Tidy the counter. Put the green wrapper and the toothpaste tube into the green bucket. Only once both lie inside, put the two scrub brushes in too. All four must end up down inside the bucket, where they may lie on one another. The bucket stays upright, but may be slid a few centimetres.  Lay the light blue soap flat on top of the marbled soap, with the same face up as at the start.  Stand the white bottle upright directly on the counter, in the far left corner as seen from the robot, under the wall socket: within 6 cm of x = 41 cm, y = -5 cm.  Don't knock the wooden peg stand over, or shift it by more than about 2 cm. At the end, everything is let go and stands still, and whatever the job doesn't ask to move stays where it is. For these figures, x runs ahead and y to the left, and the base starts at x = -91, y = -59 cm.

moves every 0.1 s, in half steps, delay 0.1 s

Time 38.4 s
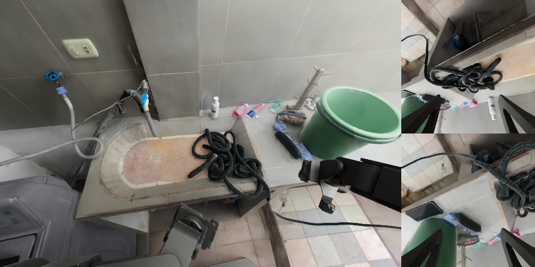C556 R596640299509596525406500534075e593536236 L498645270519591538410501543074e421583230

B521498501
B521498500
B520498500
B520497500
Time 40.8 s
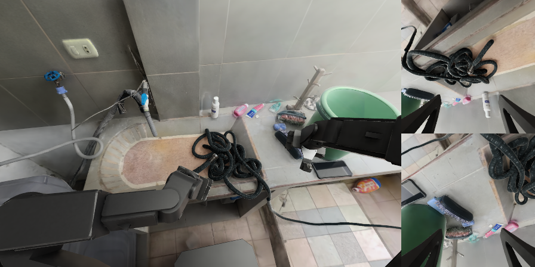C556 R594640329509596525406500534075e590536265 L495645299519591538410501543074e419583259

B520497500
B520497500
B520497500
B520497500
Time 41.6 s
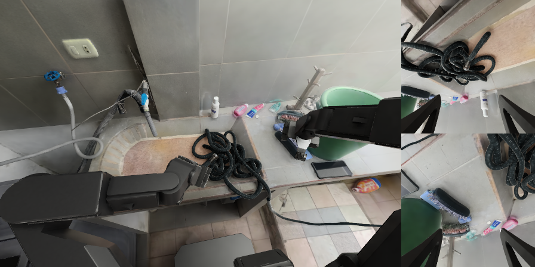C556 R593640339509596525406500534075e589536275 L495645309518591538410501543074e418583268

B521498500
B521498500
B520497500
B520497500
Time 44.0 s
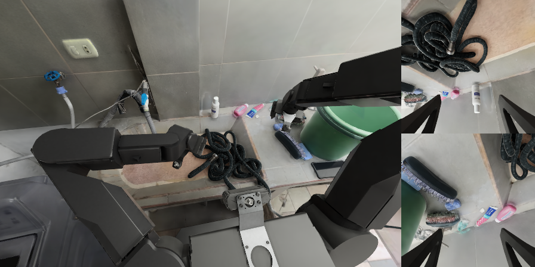C556 R590640368509596525406500534075e587536305 L492645338518591538409501542074e415583298

B520497500
B520497501
B520497501
B520497500
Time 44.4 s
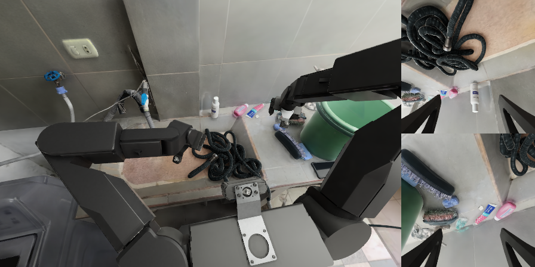C556 R590640373509596525406500534075e586536309 L491645343518591538409501542074e415583302

B520498500
B520498500
B520498500
B520497500
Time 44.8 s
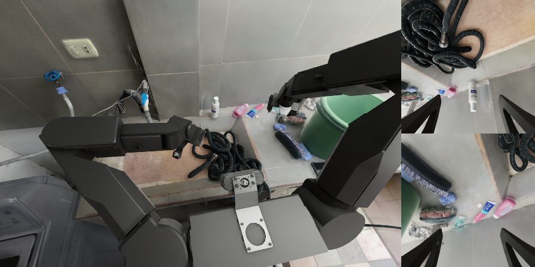C556 R589640378509596525406500534075e586536314 L491645348518591538409501542074e414583307

B520497500
B521497501
B521497501
B521497500
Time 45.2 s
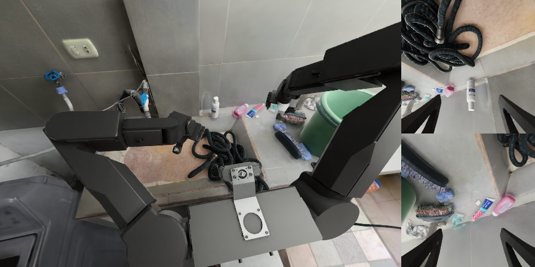C556 R588640383509596525406500533075e585536319 L490645353518591538409501542074e414583312

B520497500
B520497500
B520497500
B520497500
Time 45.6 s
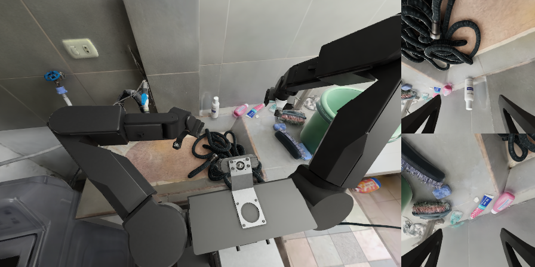C556 R588640388509596525406500533075e585536324 L490645358518591538409501542074e413583317

B520497500
B520497500
B520497500
B520498501
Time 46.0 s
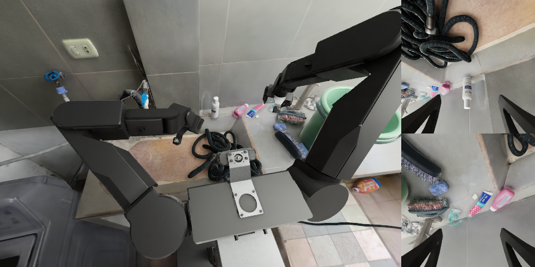C556 R588640393509596525406500533075e584536329 L490645362518591538409501542074e413583322

B520498501
B515498500
B510498500
B506498500
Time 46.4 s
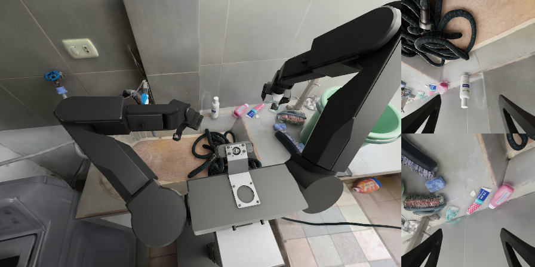C556 R587640397509596525406500533075e584536333 L489645367518591538409501542074e412583326

hold
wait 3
B505501500
B509504500
B514506500
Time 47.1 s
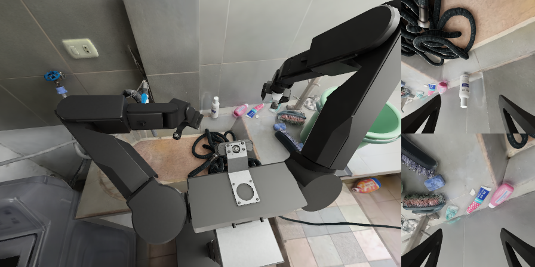C556 R587640398509596525406500533075e583536335 L489645368518591538409501542074e412583327

B517508500
B518509500
B518509500
B518509500
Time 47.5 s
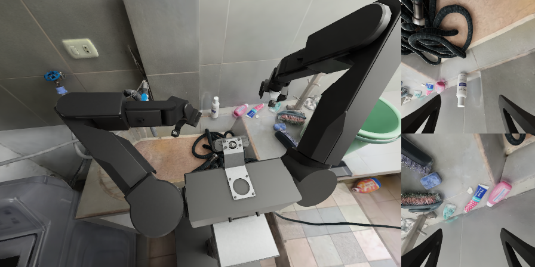C556 R585640402509596525406500533075e581536338 L486645371518591538409501542074e410583331

B513507500
B509505500
B505503500
hold
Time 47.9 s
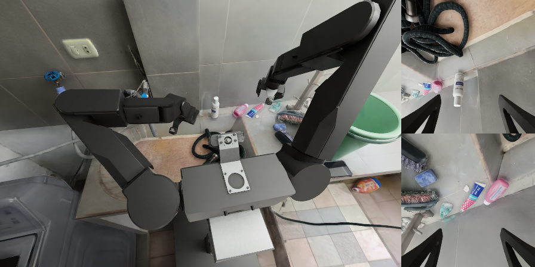C556 R583640404509596525406500533075e580536341 L485645374518591538409501542074e408583333

hold
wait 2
R502500498499512504500
R504504499499522506500
R511510506501532506491
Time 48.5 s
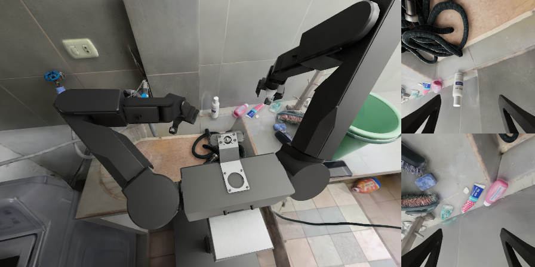C556 R582641403508597523409498540075e580536341 L485645374518591538409501542074e408583333

R516512513505540509491e521514518
R523528529506542509488e529526534
R520542538510544514494
R530566562517542507491
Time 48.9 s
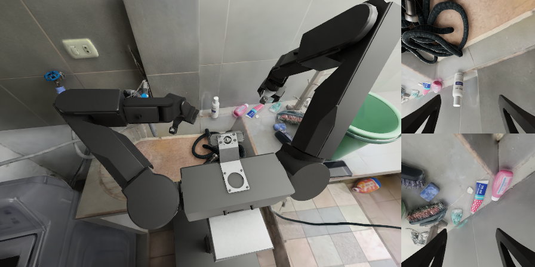C556 R585645406508597525425490566059e582541346 L484645374518591538409501542074e408583333

R538582582522536504495
R540590586518524501494
R538586584516514499500
R528568580517506497500
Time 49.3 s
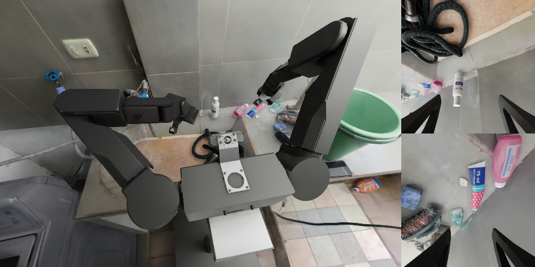C556 R591662421513592536437480575051e584553359 L484645374518591538409501542074e408583333

R524560573515502497500
R522546561513500496500
R521538553511498496500
R515518531507500497500
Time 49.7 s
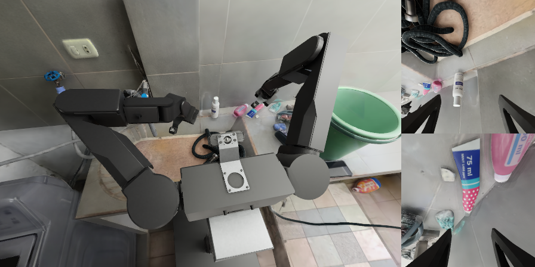C556 R594672431515589543436475573051e583563368 L484645374518591538409501542074e408583333

R511506518
R506498511
R505498509
R505500507
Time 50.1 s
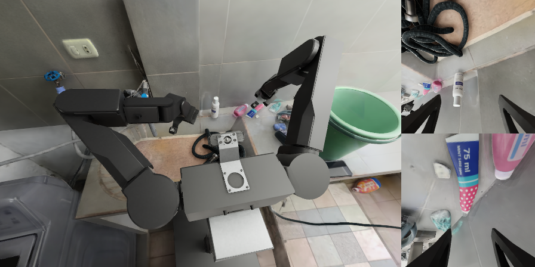C556 R594673433515588544436475572051e583566369 L484645374518591538409501542074e408583333

R505500507
R505500505
R504502503
hold
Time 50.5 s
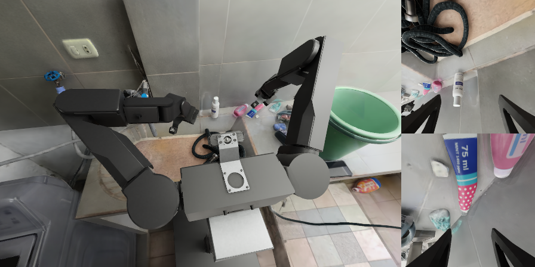C556 R595673433515588545436474573051e583566369 L484645374518591538409501542074e408583333

hold
hold
hold
R508520510
R515542521502498500500
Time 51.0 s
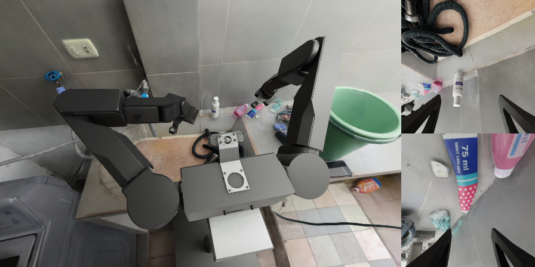C556 R595674434515588545436474573051e583569371 L484645374518591538409501542074e408583333

R520560524
R520560522500500498500
R514548527
R510544526
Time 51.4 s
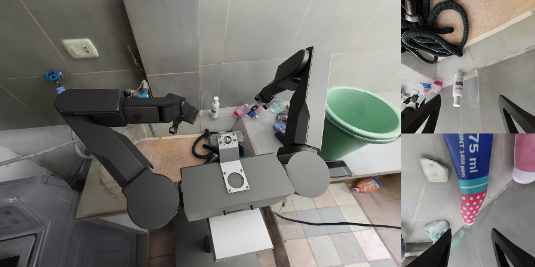C556 R599686438516588545436474572051e584578375 L484645374518591538409501542074e408583333

R506536521
R505530517
R503520515
R501516514
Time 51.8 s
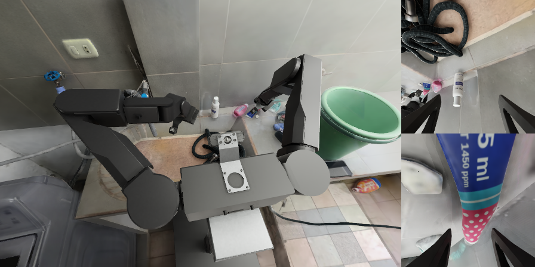C556 R600693441516588546436474572051e582586378 L484645374518591538409501542074e408583333

R504512501490508490500
R508510487477520484500
R497504491475520481500
R499504496477518482500
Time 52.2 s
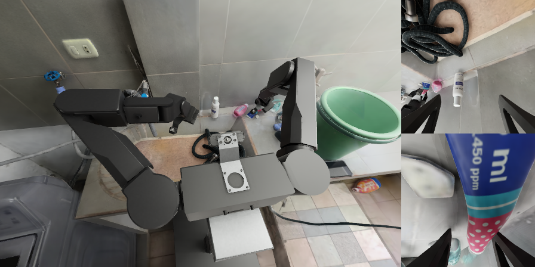C556 R603696438528591530444490582051e579590380 L485645374518591538409501542074e408583333

R502502500488510490500
R500498510
R499496506502498498460
R500498500500498498460
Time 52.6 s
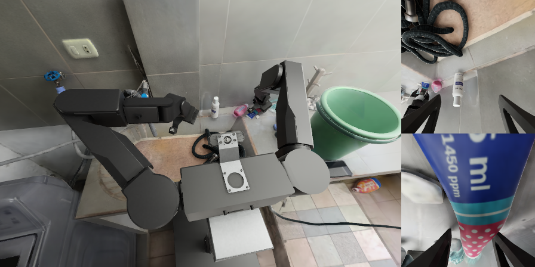C556 R603696439533591524448496585037e573593381 L484645374518591538409501542074e408583333

R498498498498500498462
R499500496498500498476
R496498499500498500476
R496500499500498500476
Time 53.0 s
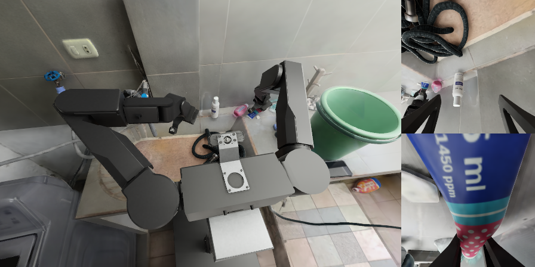C556 R604696439534591524448497585024e573593381 L484645374518591538409501542074e408583333

hold
R496498497
R496500497
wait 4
R503474496498496500490
R505450495500492500490
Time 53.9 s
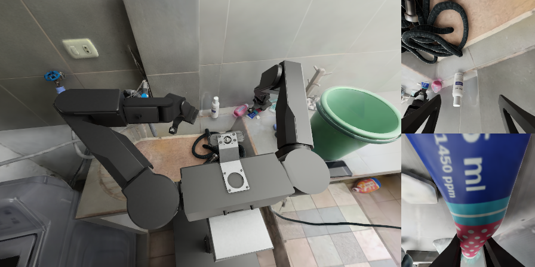C556 R603696438533591524447497585024e573590380 L484645374518591538409501542074e408583333

R518434491500478500490
R528424493504468503490
R545442477502466502490
R553462465498462502490
